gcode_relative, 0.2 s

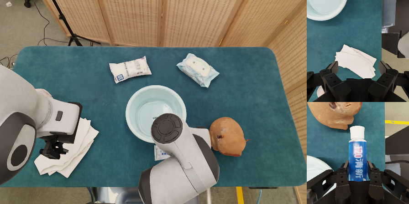R 315 -130 156, -2 -29 -96, -100 -6 4, 35. L 324 242 298, -4 0 -100, -100 2 4, 85. Camera 229 -11 849, 36 1 -93, 6 -100 1

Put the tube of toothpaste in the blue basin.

T1 G91 G1 X46.8 Y27.2 Z-0.1 A-0.2 B-0.1 C0.1 S0.0
